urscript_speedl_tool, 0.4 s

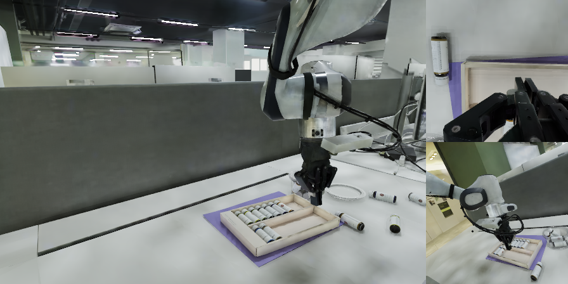R 265 306 595, 4 99 -10, -90 -1 -44, 2. Camera 404, -1 23 97, 100 2 0

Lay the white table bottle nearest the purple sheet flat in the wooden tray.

speedl(in_tool([-0.015, -0.195, 0.034, 0.00, -0.16, -0.01]), a=5)
rq_move(152)
